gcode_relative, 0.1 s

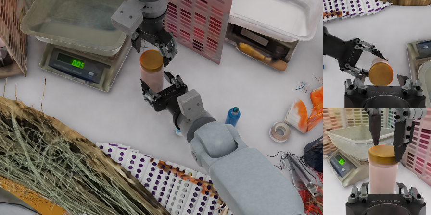R 535 80 64, 45 79 -42, 87 -50 0, 55. L 538 79 148, 0 0 -100, 3 100 0, 74. Camera 110 -203 952, 37 22 -90, 51 -86 0

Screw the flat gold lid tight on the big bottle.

T1 G91 G1 X0.0 Y0.0 Z0.0 A0.0 B0.0 C0.0 S41.3
T2 G91 G1 X-0.1 Y-0.1 Z0.7 A0.3 B0.2 C5.0 S74.6
